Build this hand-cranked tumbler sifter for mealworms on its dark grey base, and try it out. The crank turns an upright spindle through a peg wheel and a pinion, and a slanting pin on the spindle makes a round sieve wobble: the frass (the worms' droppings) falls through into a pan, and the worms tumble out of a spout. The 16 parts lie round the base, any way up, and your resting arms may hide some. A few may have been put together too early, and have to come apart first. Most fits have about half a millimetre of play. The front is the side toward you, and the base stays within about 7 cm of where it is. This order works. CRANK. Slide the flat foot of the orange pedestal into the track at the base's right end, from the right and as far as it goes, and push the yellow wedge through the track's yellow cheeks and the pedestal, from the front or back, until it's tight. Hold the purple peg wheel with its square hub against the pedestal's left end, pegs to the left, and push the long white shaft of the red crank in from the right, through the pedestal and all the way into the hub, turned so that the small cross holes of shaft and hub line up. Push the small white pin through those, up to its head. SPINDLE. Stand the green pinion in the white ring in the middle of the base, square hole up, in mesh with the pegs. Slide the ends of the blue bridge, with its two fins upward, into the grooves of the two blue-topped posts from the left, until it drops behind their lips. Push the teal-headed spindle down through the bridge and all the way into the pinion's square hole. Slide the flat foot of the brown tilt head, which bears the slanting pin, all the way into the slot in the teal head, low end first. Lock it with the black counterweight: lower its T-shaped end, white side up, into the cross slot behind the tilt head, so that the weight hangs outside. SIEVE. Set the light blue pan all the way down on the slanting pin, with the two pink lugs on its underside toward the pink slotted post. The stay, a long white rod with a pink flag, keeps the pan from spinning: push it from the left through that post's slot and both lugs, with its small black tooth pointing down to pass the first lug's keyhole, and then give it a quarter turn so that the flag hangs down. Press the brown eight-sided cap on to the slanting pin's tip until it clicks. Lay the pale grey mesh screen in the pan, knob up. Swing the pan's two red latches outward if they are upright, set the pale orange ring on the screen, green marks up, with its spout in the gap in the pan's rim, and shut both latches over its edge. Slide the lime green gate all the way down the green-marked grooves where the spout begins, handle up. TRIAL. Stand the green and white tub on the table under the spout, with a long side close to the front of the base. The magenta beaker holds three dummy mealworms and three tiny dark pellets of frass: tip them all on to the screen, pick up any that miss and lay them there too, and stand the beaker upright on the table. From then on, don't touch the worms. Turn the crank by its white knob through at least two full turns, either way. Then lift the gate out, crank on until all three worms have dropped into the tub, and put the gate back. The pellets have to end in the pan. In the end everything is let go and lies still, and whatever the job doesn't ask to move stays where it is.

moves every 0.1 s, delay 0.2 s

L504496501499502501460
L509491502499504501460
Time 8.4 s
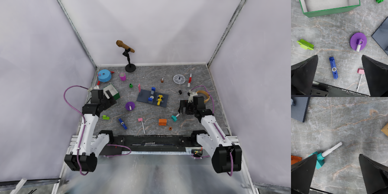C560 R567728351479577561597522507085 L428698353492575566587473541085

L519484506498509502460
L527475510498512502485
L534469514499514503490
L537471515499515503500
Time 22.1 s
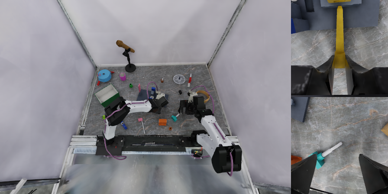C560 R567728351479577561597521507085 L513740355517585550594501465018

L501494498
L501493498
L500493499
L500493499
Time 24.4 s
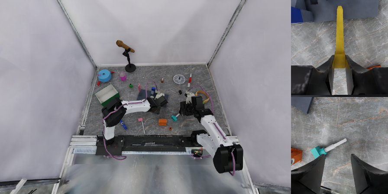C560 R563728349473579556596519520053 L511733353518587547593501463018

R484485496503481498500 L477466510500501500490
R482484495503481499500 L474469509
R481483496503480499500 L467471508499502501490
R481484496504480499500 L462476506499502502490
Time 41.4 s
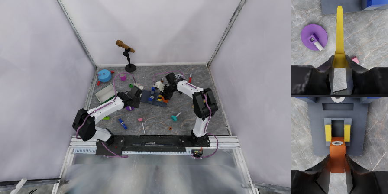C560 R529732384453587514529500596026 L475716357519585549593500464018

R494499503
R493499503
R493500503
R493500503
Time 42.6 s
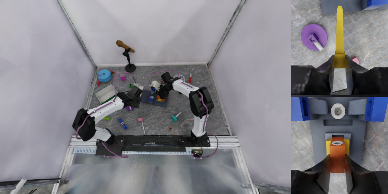C560 R521732387453587514529501596026 L475716357519585549593500464018

R494500503
R493499504
R490499504
R489499505
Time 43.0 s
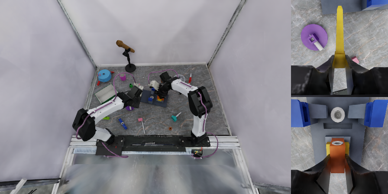C560 R520732387454588514529501596026 L475716357519585549593500464018

R489499505
R489499505502501502490
R489499505502501503490
R489499505502501503490
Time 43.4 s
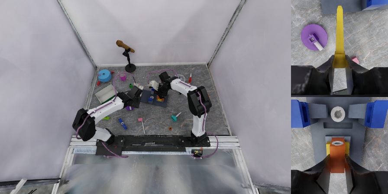C560 R520732387456589513529501596026 L475716357519585549593500464018

R500500500500500500490
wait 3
R502501499499501499490
R505503498
R505502498
R505502498
R505502498
R502501499
R499500500500500500490
hold
R499500500500500500514
R499500500500500500512
R499500500500500500511
hold
R502502498
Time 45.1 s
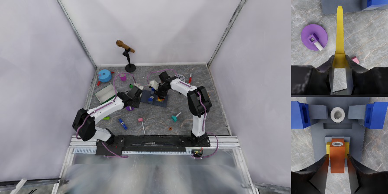C560 R519732387456589513529500596037 L475716357519585549593500464018

R502502498
R502502498
R502502498
R502502498
R502502498
R502502498
R502502498
R502502498
R502502498
R502502498
R502502498
R502502498
R502502498
R502502498
R501502498
R501502498
R501502498
R501502499
R501501499
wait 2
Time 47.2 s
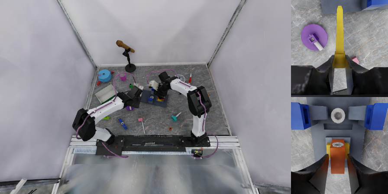C560 R519732387456589513529500596037 L475716357519585549593500464018

R505495499
R510489499
R513482498
R514474498
R521468494502502500500
R526461490503505499500
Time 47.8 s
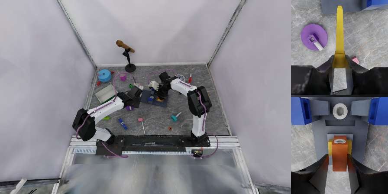C560 R522733385457590510530503595037 L475716357519585549593500464018

R530454488505509500500 L506504494500501501490
R534454485506512500500 L513508487500502501490
R528464487504512499500 L513509487
R528470487504514500500 L523511483500503501490
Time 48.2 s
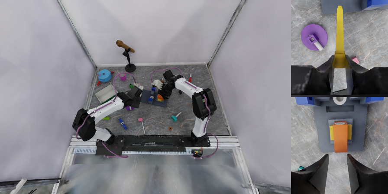C560 R529725382458590513534502594037 L476716357519585549593500464018

R528473488504516500500 L529511483500502500490
R530476486504517500500 L534509483501503499490
R531472488506519501500 L540507486
R530471489508520501500 L544503493502498496490
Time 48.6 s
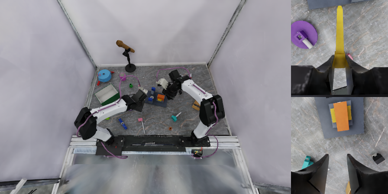C560 R537718377461590519545501589037 L482719351520587546591501458018

R530474488507520501500 L547500498503496495490
R530476488507521501500 L551500504504493494490
R530477488507522502500 L551502508504491494490
R529479488506521502500 L548505510504490495490
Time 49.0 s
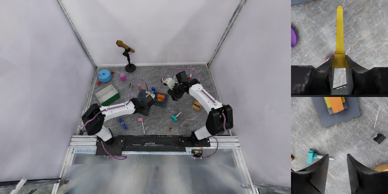C560 R546711372464588530560497580037 L493724345520588543589502455018

R529479488506522502500 L544512512504489495490
R529479488507522502500 L540517513504488495490
R527483488506521502500 L536517513504489495490
R530482485506523503500 L529517519504489496490
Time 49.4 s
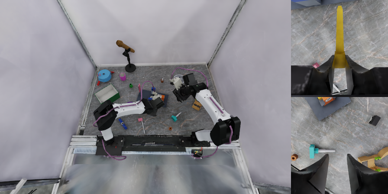C560 R555705367469586540574496567037 L506730346518587545592501461018

R533480484507525503500 L524515525505490495490
R535479482508528504500 L520507525504494495490
R535479480509529504500 L517501522503497496490
R533479479509529504500 L509495516502499497490
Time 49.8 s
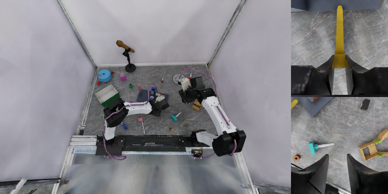C560 R564701361476583550587495549037 L512738349514587547595501468018

R531482481508527504500 L504493511502499497490
R523487487505521503500 L501494506
R520490489504518502500 L501495504
R517492491504516502500 L501495503
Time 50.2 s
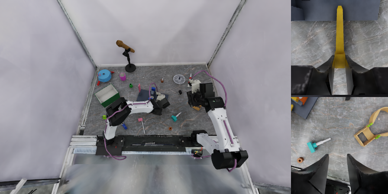C560 R574695354486577562597497526037 L514740353515587548596500470018

R516491492504514501500 L501495503
R514492493504513501500 L500495503
R512490494505511501500 L500495503
R510492498505509500500 L500495503
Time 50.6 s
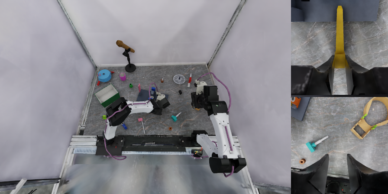C560 R578694349492576564599499513037 L514740353515586548596500470018

R507491502505506500500 L500495502
R504490505505503500500 L500496501
R502488508505502500500 L501496500
R500487509506501500500 L501496500
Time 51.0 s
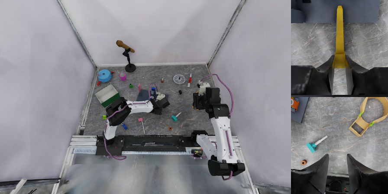C560 R579692347495574567600500507037 L514740353515586548596500471018

R500485510506501500500 L500496500
R501485510506501500500 L500496500
R502485510506501500500 L500497500
R502484510507501500500
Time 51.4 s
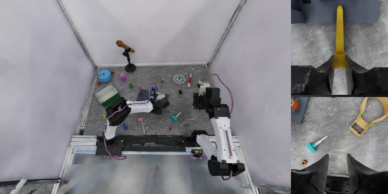C560 R579692347495574567600501506037 L514739353515586549596500470018

R501484509507501500500
R501483509507501499500 L499502499
R501483509507501499500 L499502499
R501483509507501499500 L499502499
R502486508506501500500
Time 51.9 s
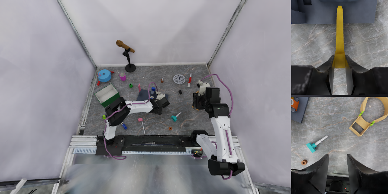C560 R579692348495574567600501507037 L515738354516586549596499470018

R501492506505501500500
R501496504
R500499502
R501500500
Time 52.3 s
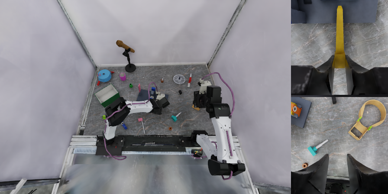C560 R579689350495571570600501506037 L514738353516586549596499470018

hold
R501502499
R500502499
R500502499
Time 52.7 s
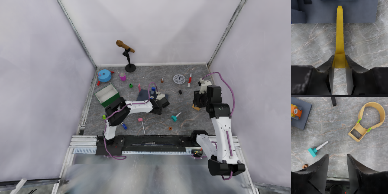C560 R579688350495570571600501506037 L514738353516586549596499470018

R500502499
R500502499
R500502499
R500502499
R501502499
R500502499
R500502499
R499502499
R500502499
R500502499 L500500503501500501490
R500502499 L500499506502499501490
R500502499 L500499509503499501490
R500502499 L501499511504499501490
R500502499 L502499514504499501490
R499502499 L503499511503499500490
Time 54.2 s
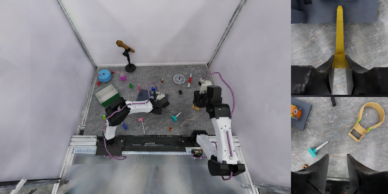C560 R580688350495570572600500506037 L514738353516586549596499470018

R499502499 L504500508501500499490
R500502499 L504500507
L504500506
L504501506
